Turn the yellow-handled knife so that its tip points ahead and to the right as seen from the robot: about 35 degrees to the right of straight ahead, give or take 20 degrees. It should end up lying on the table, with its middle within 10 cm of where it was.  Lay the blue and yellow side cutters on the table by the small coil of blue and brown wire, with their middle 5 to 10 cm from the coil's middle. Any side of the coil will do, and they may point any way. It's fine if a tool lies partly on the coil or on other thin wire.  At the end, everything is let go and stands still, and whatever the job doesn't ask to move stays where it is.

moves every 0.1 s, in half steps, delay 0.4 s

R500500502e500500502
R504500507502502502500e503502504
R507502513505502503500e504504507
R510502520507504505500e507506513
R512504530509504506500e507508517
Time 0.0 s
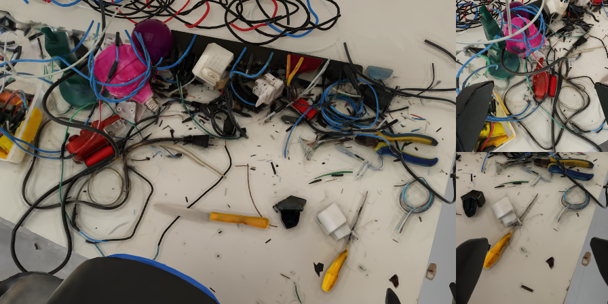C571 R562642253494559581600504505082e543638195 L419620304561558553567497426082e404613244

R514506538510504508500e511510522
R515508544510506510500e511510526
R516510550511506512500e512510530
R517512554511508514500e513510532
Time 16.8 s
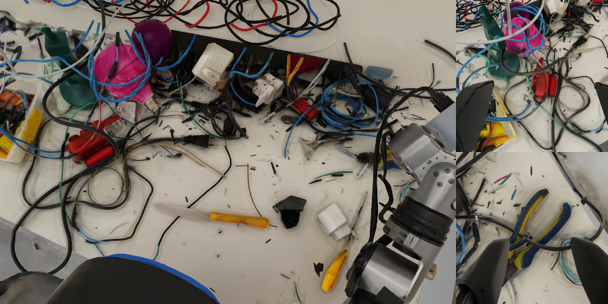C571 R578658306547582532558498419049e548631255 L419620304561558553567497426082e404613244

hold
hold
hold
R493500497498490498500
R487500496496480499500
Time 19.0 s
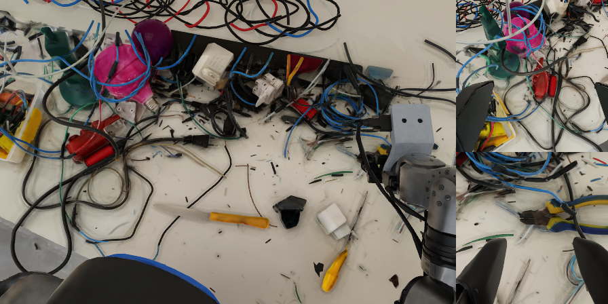C571 R561657302507587548600492500054e559621245 L419620304561558553567497426082e404613244

R471512489492454500505
R474506493493454497500
R478504492495456497500
R478502492495456497500
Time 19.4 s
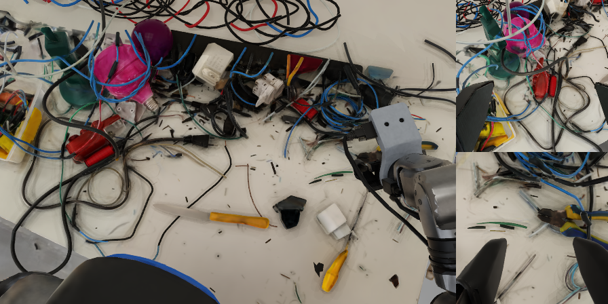C571 R556656300495589545596491528055e562613243 L419620304561558553567497426082e404613244

R478500494495456497500
R479498496495456497500
R481500496495456497500
R481500496495456497500
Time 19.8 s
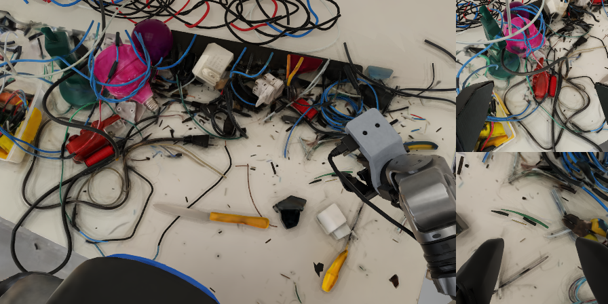C571 R550657298483591537584494554058e562609242 L419620304561558553567497426082e404613244

R479500496495456497500
R477500497496456499505
R479500498496456499505
R477498498497456496500
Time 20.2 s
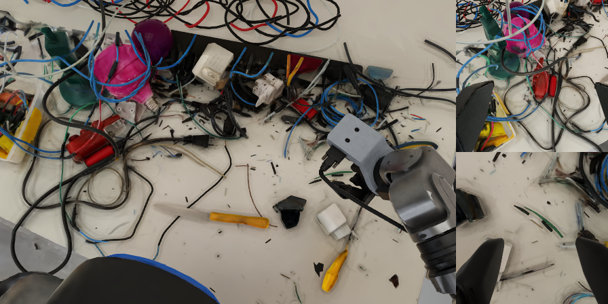C571 R545658296474593526565497576058e562607243 L419620304561558553567497426082e404613244

R477498498499454496500
R477500497505456495500
R477502498507456493500
R473500499509456492500
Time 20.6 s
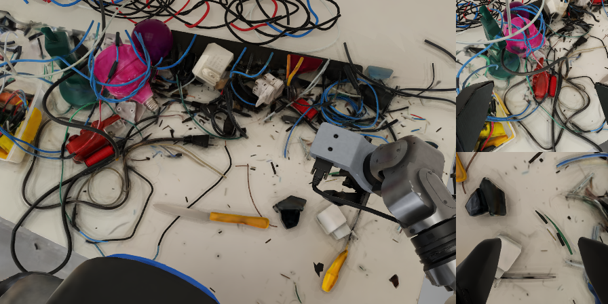C571 R539658294468594514541501591062e561606245 L419620304561558553567497426082e404613244

R473500499511454492500
R473500497511454492500
R471502498511454492500
R471502498511454492500
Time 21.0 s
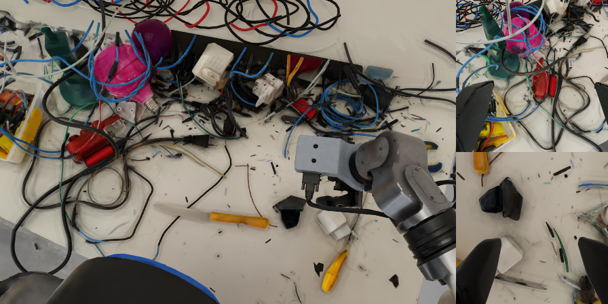C571 R535659292468595505514499599062e560607247 L419620304561558553567497426082e404613244

R471502500509456492500
R471502500509456492500
R471502500511454492500
R473502499511454492500
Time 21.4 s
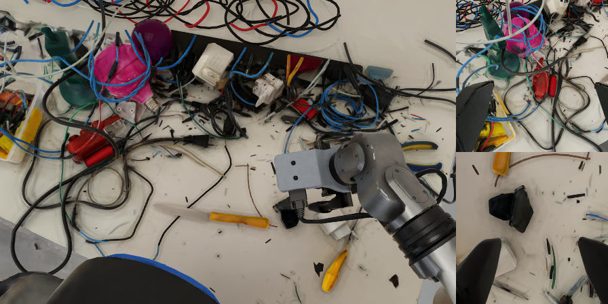C571 R530659290472596500486495599062e559607248 L419620304561558553567497426082e404613244

R471502500511454492500
R471504500509456492500
R473504497509456492500
R473504497509456494500e486488521
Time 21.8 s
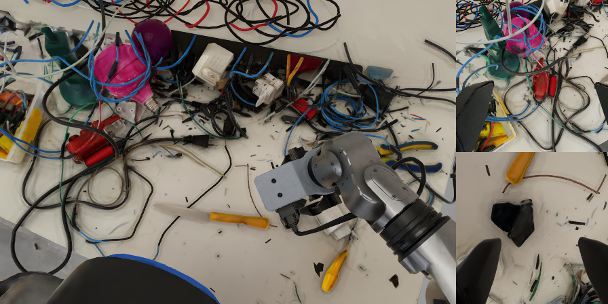C571 R524660289476597497458493591062e558607251 L419620304561558553567497426082e404613244

R471502500509454494500e484486522
R469506498509454492500
R471508496507458494500
R482502502507472496500
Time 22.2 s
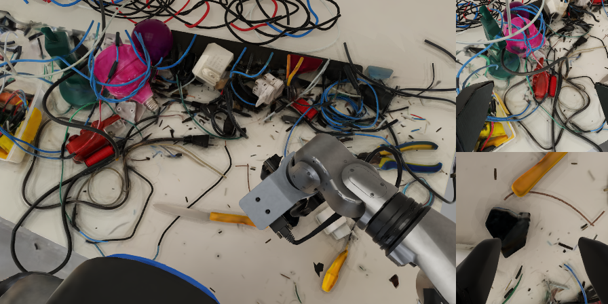C571 R519661287482598494434492575062e556607254 L419620304561558553567497426082e404613244

R482502504507474496500
R480502504507472496500
R478500504507472496500
R480500504507474496500
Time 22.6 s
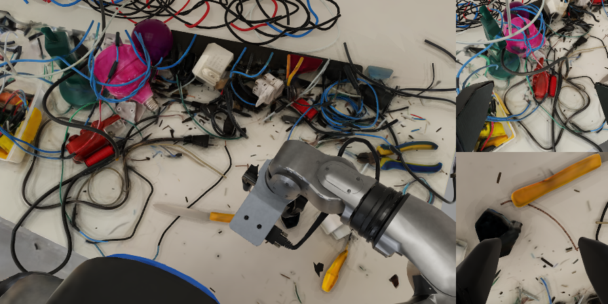C571 R514662285488599493416494554062e553606258 L419620304561558553567497426082e404613244

R482500504507476496500
R482502504505476497500e484490513
R485500505505480497500e484488513
R484502503504482499500
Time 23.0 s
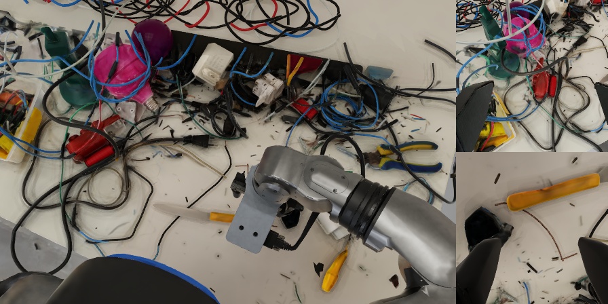C571 R511663285492600494408495539062e551606260 L419620304561558553567497426082e404613244

R486502503504484499500
R487500505504484499500
R487500507506486499500
R487500507506488499500
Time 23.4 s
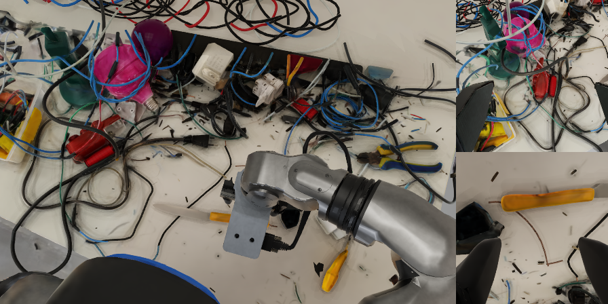C571 R508663284495600495403497525062e548604262 L419620304561558553567497426082e404613244

R487500507504490501500
R489498508504492501500
R489498508504492501500
R489498508504492499500
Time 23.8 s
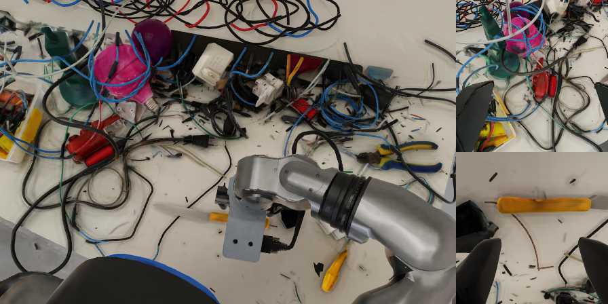C571 R507664283497600496401498515062e547604264 L419620304561558553567497426082e404613244

R489500506504490499500
R489500506504490499500
R489500506504490501500
R489498506504490501500
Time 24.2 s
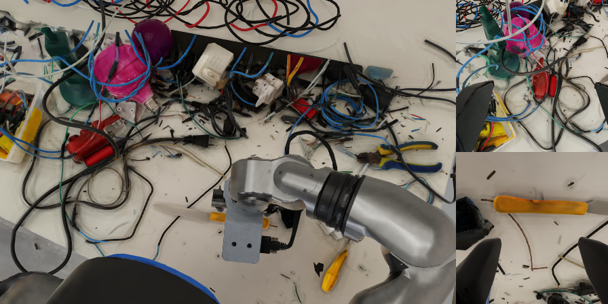C571 R505664283498600497400499509062e546604264 L419620304561558553567497426082e404613244

R489498508504490501500
R487498507504490501500
R489500508504492501500
R491498508
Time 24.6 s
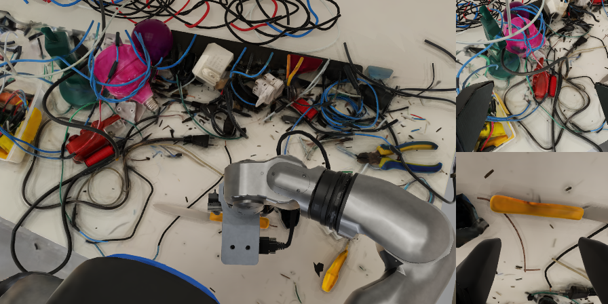C571 R504664282500600497400500502062e545605265 L419620304561558553567497426082e404613244

R493498507
R494498509
R494498509
R494498509
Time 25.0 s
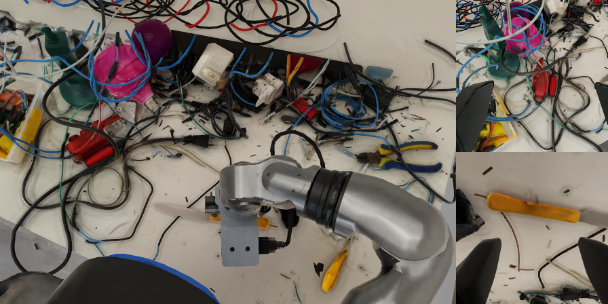C571 R503664282500600498400500496062e544605266 L419620304561558553567497426082e404613244

R495498507
R495498505
hold
hold
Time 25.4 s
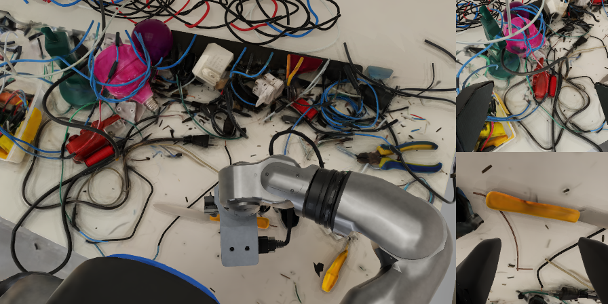C571 R503664282500600499400500496062e543605266 L419620304561558553567497426082e404613244

hold
hold
R500500498500480500478
R500500498500460500478
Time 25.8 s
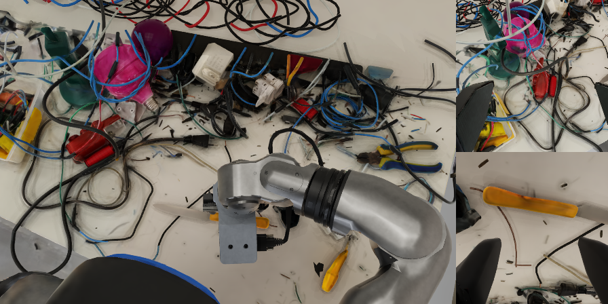C571 R502664283500600500400500496062e543605266 L419620304561558553567497426082e404613244

R502500500500432498488
R502498502502416498500
R507498503502406498500
R509498502502404498500
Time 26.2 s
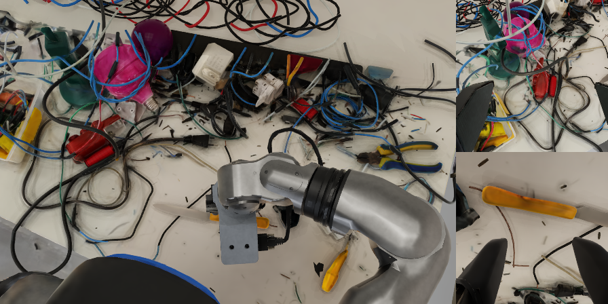C571 R502664283499600499401499489047e543605267 L419620304561558553567497426082e404613244

R509498502502404498500
R511498504504404497500
R509506506505426495500
R511516512509448492500
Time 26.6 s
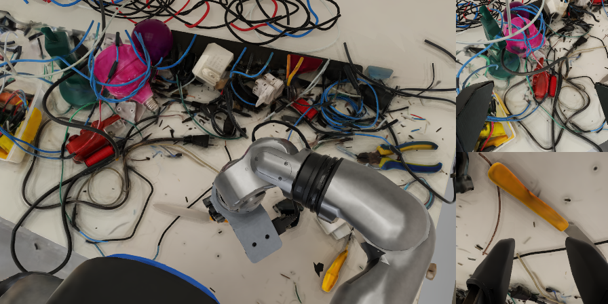C571 R501664283498600499418498442041e539606268 L419620304561558553567497426082e404613244

R505516505505472495500
R503520504505474497500
R497524496502470500500e498476502
R500522500504476499500e498470502
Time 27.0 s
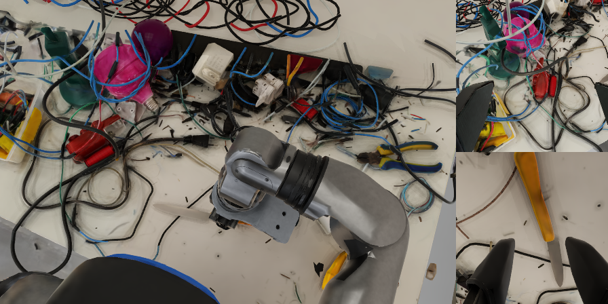C571 R501665282498600497458497409041e536611270 L419620304561558553567497426082e404613244

R502524498502476498500
R500530492500474498500
R502532498502480498500
R500532500502490500500e489492504
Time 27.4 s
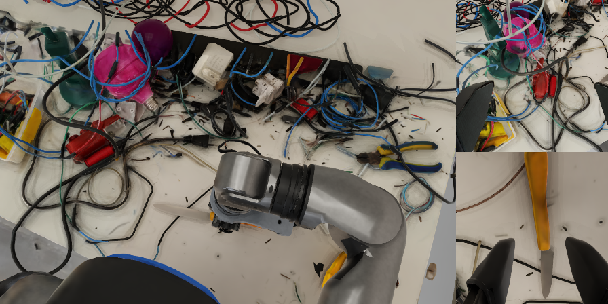C571 R500669282499600499474499403041e536610270 L419620304561558553567497426082e404613244

R502522502e489484504
R504516499
R504514497
R504512499
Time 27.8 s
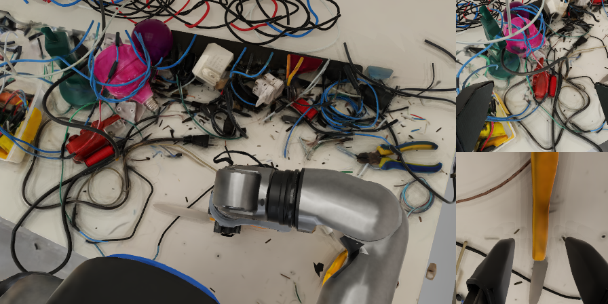C571 R500673281499600499487499401041e535608271 L419620304561558553567497426082e404613244

R504510499e488484502
R504508501e486478503
R504506499
R504506497500500498493
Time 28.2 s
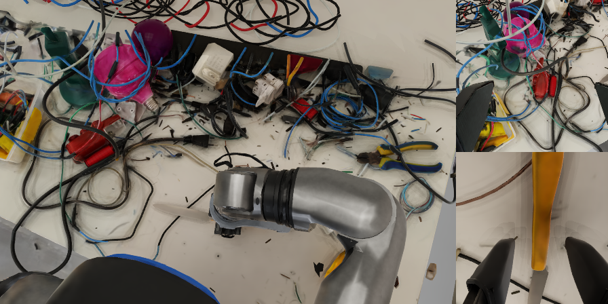C571 R500676281499600499487499401041e533607271 L419620304561558553567497426082e404613244

R504502499500500498493
R504502501502500498462
R504500501502500498465e494486501
R504500501502500498481e494486501
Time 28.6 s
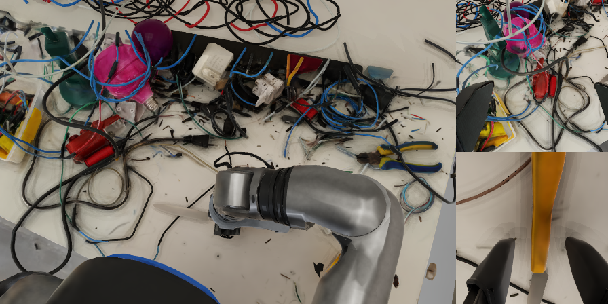C571 R499677281499600499488499401040e532605272 L419620304561558553567497426082e404613244

R502502500500500500487
R500502498498500500487
R502502500500500500487
R499490496
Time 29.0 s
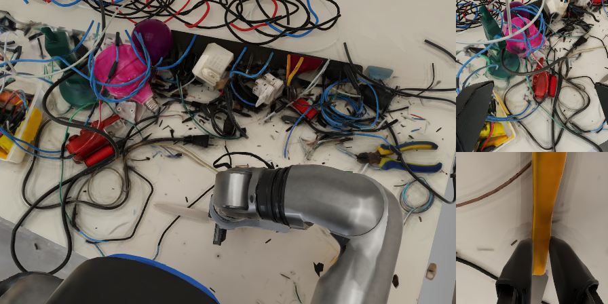C571 R500677281500600499488499401013e532604272 L419620304561558553567497426082e404613244

R496478491
R496478491
R494476491
R494472489
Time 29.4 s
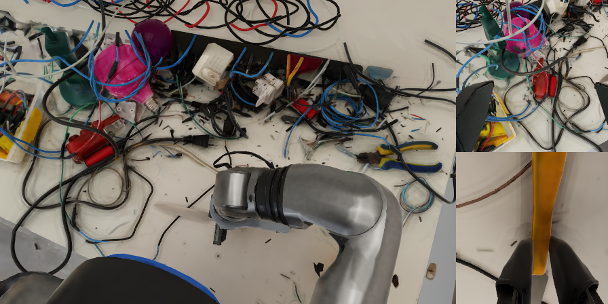C571 R500677281500600499488499401013e531603272 L419620304561558553567497426082e404613244

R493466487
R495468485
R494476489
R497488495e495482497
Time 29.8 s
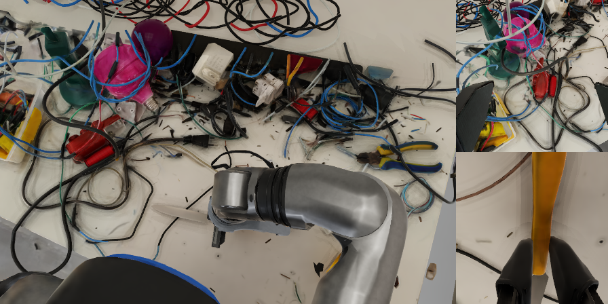C571 R499674280500600500488500401009e531601271 L419620304561558553567497426082e404613244

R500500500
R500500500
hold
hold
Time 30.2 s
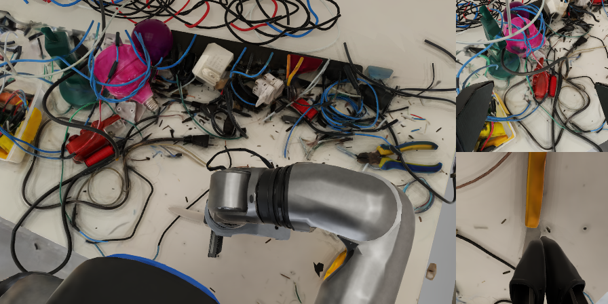C571 R499669277500600500488500401000e532597271 L419620304561558553567497426082e404613244

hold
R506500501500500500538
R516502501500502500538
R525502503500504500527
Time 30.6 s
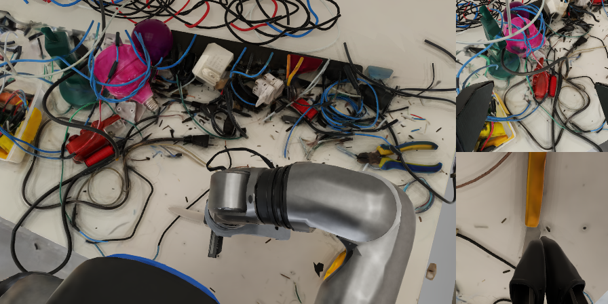C571 R499669278500600500488500401000e531596270 L419620304561558553567497426082e404613244

R527504503502504500507
R525506501
R522508500500502500500
R521510502
R518512500500502500500
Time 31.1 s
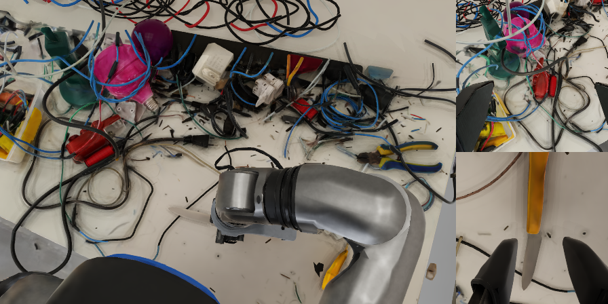C571 R501669278500600500486500401037e533596270 L419620304561558553567497426082e404613244

R515510501
R508510500
R504512501
R502516500
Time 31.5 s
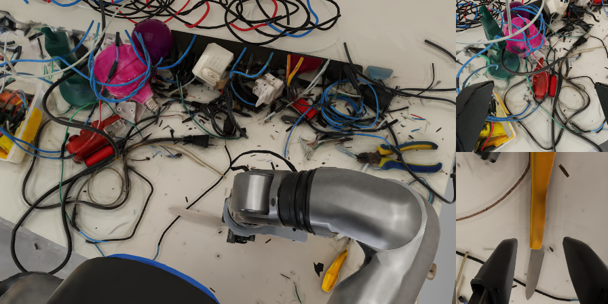C571 R505670278500600500484500401037e537596268 L419620304561558553567497426082e404613244

R502516502
R502512502
R503510504e493496504
R500510502e491496504
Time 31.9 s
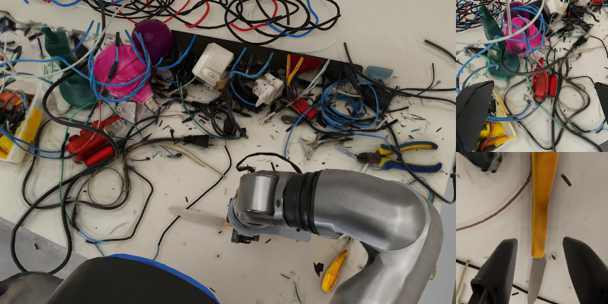C571 R507672278500600499483499401037e538597268 L419620304561558553567497426082e404613244

R502510502
R502508500
R502508500
R500510500
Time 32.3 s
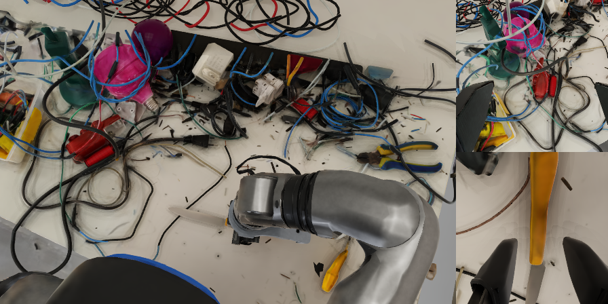C571 R507674278500600500484500401037e537598269 L419620304561558553567497426082e404613244

R500510500
R502508500
R502508500
R502508500
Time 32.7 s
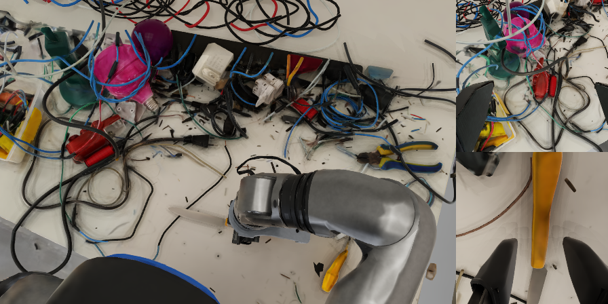C571 R507675278500600500484500401037e537598269 L419620304561558553567497426082e404613244

R502510502
R500508502e491496504
R500508502e491496504
R502506502
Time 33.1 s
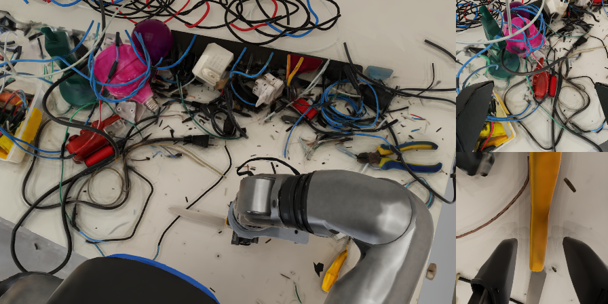C571 R507676277499600499483499401037e536599269 L419620304561558553567497426082e404613244

R502506500
R502504500500502498495
R502504500500502498495
R502502498498502500465
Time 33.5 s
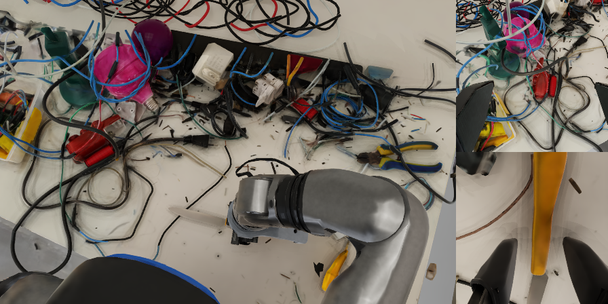C571 R506677278499600500484500401037e535599270 L419620304561558553567497426082e404613244

R502502498500500500467
R502502498500500500482
R502502498500500500488
R502502500500500500488
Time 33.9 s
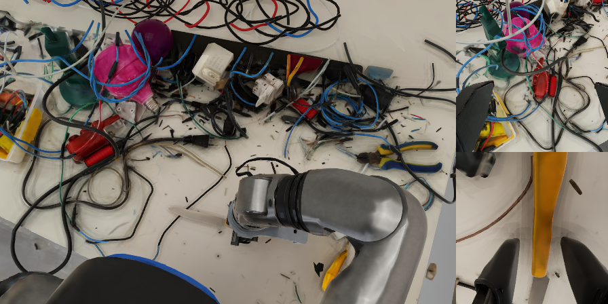C571 R507678278500600500483500401026e535599270 L419620304561558553567497426082e404613244

R502502500500500500488
hold
hold
hold
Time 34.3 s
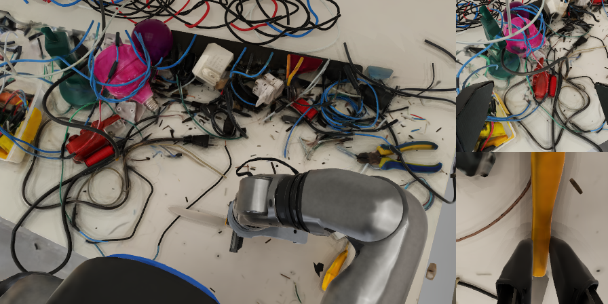C571 R506678278499600500483500401013e535599270 L419620304561558553567497426082e404613244

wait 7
R498496498
R495488497
R487480496
R477472498
R470470502
R478478502
R478480502
R474476501
R470472502
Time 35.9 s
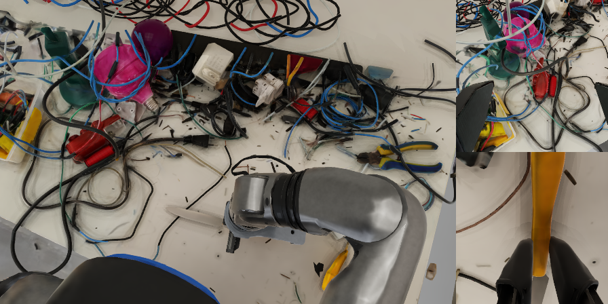C571 R504675278500600500483500401013e534597270 L419620304561558553567497426082e404613244

R474476503
R482484504
R489490504
R493492504
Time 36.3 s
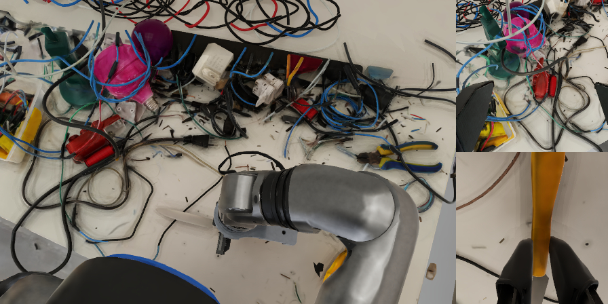C571 R501672277500600499484499401013e531596270 L419620304561558553567497426082e404613244

R495492505
R495492505
R495492505
R496496503
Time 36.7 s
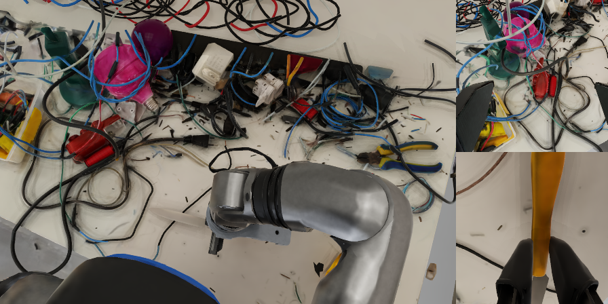C571 R499671277500600499483499401013e530595271 L419620304561558553567497426082e404613244

hold
hold
hold
R500498500500526500490
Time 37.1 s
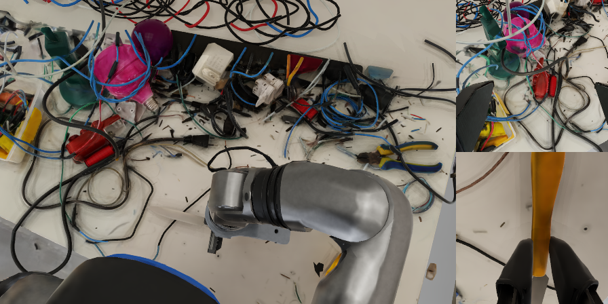C571 R499670277500600500484500401013e530594270 L419620304561558553567497426082e404613244

R500500500500550500490
R500500498498584500490
R499502496496606501490
R501502494494620501490
R503504493494622501490
